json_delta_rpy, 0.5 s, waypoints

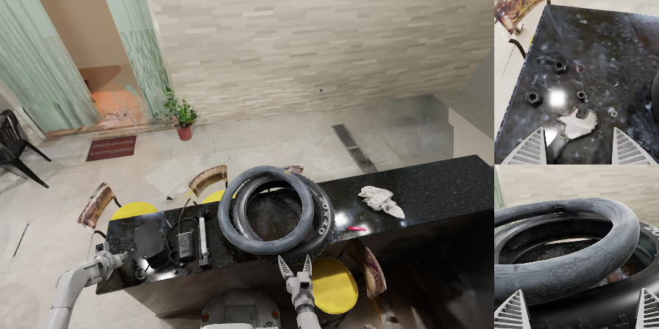R 359 -264 156, 94 -1 -35, -1 -100 0, 119. L 425 595 50, 50 18 -85, 34 -94 0, 68. Camera -57 -53 1269, 67 -1 -75, -2 -100 -1

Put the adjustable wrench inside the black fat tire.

{"left": {"position": {"x": 27.9, "y": 12.1, "z": -30.4}, "rotation": {"roll": 0.2, "pitch": -0.1, "yaw": -4.0}, "grip": 0.61}}
